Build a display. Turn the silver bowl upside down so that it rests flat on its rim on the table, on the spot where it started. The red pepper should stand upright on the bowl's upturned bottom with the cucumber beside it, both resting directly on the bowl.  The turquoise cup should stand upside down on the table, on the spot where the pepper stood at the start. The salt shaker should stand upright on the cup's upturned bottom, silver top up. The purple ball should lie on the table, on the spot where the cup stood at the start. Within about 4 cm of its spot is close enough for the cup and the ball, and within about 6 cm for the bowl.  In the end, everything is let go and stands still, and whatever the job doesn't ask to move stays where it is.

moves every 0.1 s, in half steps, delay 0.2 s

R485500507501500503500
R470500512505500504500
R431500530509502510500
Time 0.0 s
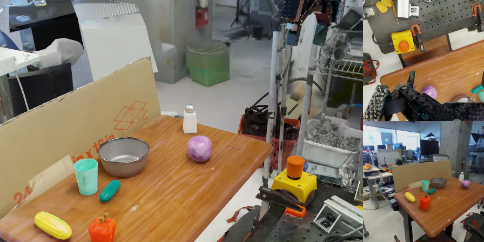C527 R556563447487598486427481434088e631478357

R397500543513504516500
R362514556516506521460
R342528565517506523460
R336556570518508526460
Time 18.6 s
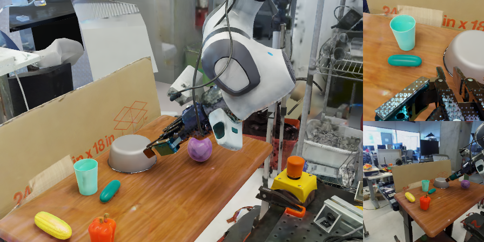C527 R481623458423561519525500597019e571485410

R486500491522458493500
R480500486529442491540
R474502484533430491540
R473502481536424490540
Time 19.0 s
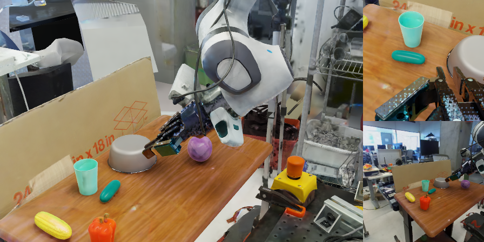C527 R480623458423562514513495599019e571485410

R471504481538422490540
R469504480538420490540
R470502478537420492539
R468502477537420492530
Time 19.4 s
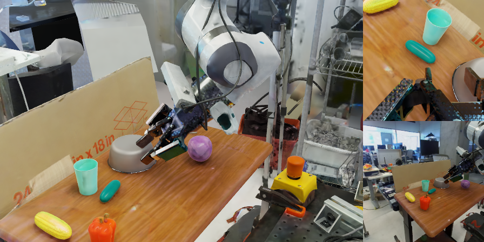C527 R477623455426566493470475592054e570487412

R468504477538420490521
R466504477540418491512
R466504477540418491500
R465504479538418490500
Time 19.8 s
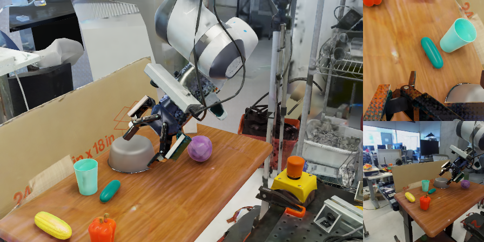C527 R473623452436573477434463565087e568488413

R467504479538418490500
R466504481538416490500
R466504481538416490500
R466502483538416490500
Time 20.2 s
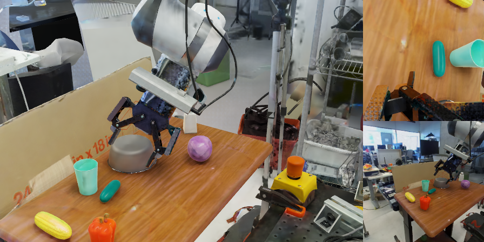C527 R469623449452582469412458524088e565490412

R466502483538416490500
R468504484538416490500
R469504485538414490500
R474510488538414490500
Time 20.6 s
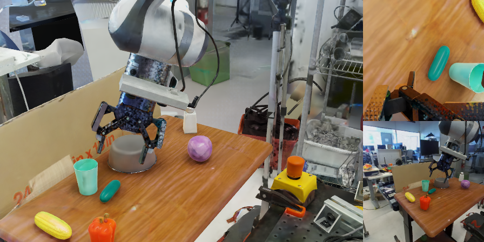C527 R466623447471591470409464478088e560492410

R477514492538414490500
R483520494536414490500
R486526497536414488500
R488524498534422489500
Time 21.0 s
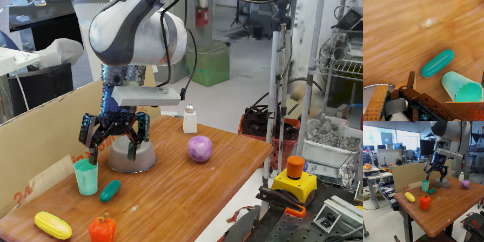C527 R463625445487597480427477436088e555494407

R490522498531428490500
R487516500524444494500
R487510501518458498500
R486502503511474500500
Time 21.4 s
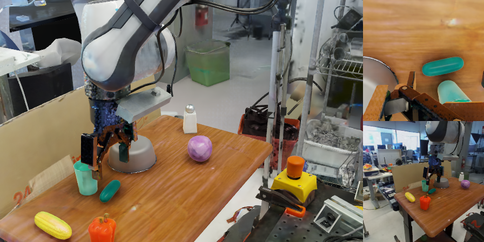C527 R463630445499600493455494411088e551497404

R488498504508484501500
R488496504506490502500
R487494501503492503500
R487494500503494503500
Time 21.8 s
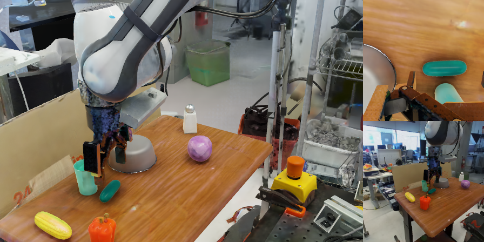C527 R463631445501600498466499406088e549497403

R485494499503494503500
R488496498
R492498497
R496500499
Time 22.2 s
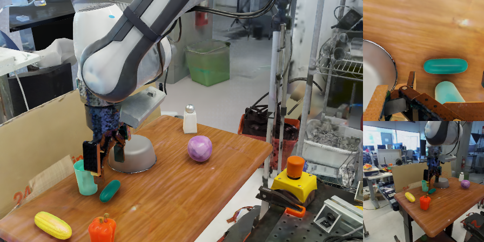C527 R462631445501600499468500405088e549497403

hold
hold
hold
hold
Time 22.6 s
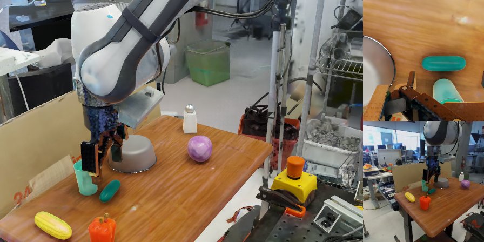C527 R461630445500600500470500405088e548497402

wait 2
R499508497
R499516497
R499534497
R499548497
R500556500
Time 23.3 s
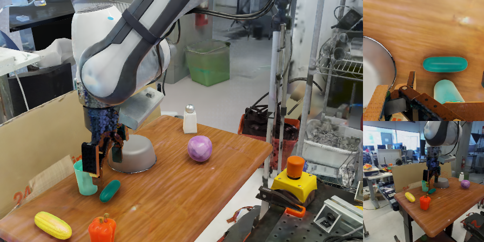C527 R461631445500600500470500405088e548498402

R498558499
R497542501
R496528500
R496512500
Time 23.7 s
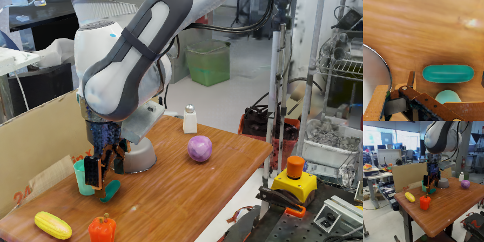C527 R462639445501600500470501405088e545501403

R494502500
R496496500
R496496499
R498498499497502501460
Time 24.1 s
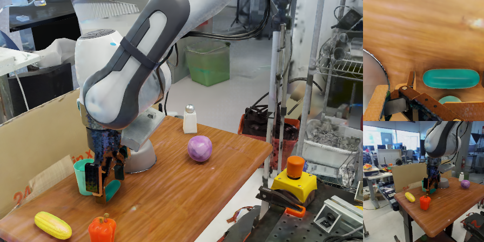C527 R462642445500600500470501405088e544503404

R499498497497502501460
R499498497498502499460
R499498497498500499460
R503500499498500499460
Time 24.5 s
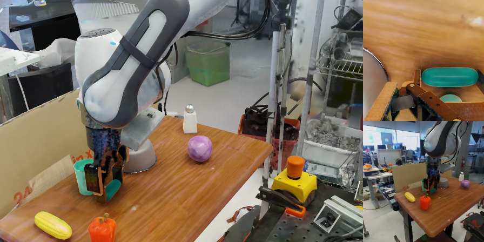C527 R461642445500600500469500405072e544503404

R503502497498500499460
R503492499500500500460
R503482499
R504448500
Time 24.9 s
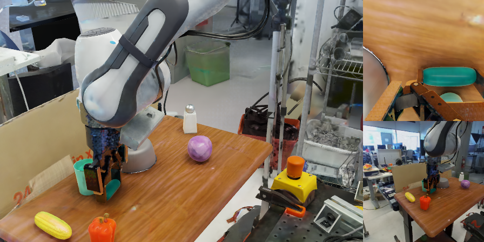C527 R461642445500600500469500405068e544503404

R504414501
R505366504
R509330503
R513324522
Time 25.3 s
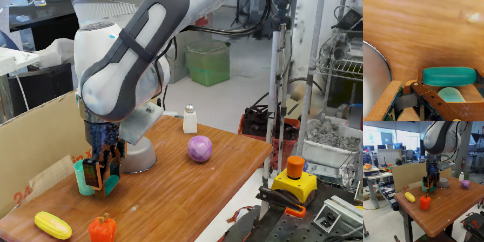C527 R460637446499600500469500405068e546501403

R518332539
R522376579
R522416613
R524472639
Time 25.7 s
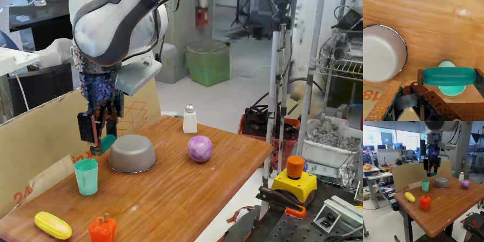C527 R460613451499600500469500405068e553493401

R521512652
R510560634
R502594610
R493610570
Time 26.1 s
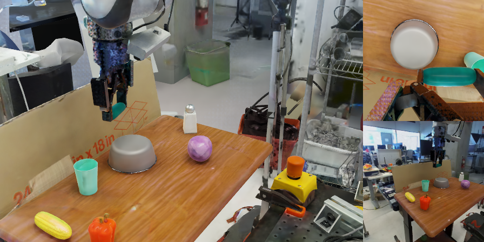C527 R464606469499600501469500405068e555493405

R487610542
R483580524e474554535
R484552515e486536527
R486520514
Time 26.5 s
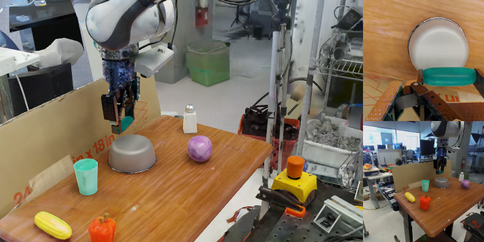C527 R466621479501600499469499405068e549502412

R491500514
R493492514
R495494513
R497496509
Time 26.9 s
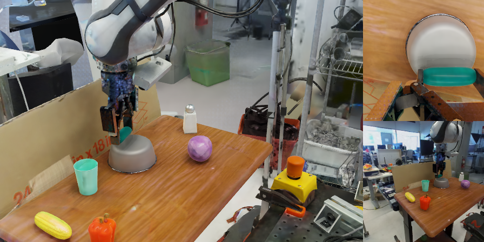C527 R464627480501600499470499405068e547506414

R499498508
R499498508
R501498509
R500498504
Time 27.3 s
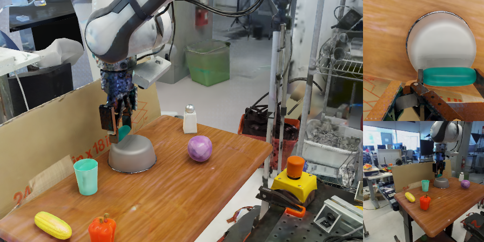C527 R464626480499600499470499405068e548506415

hold
hold
hold
hold
